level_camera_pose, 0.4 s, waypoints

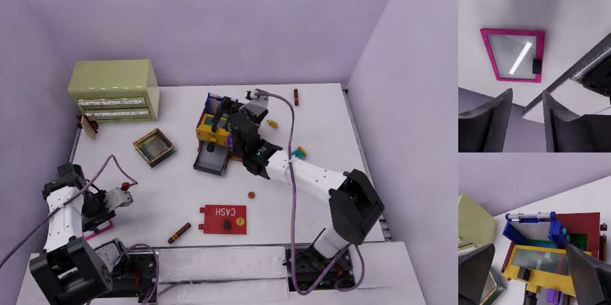R 21 695 566, -5 13 99, 92 39 -1, 87. L -422 887 268, 0 100 4, 51 4 -86, 37. Camera 958, 1 86 51, 100 -1 0
R505674392495513599592539499087 L395722317500600504551504414037

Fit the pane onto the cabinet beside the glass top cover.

R510679389480528594584554502087 L395723315500600500550500414036
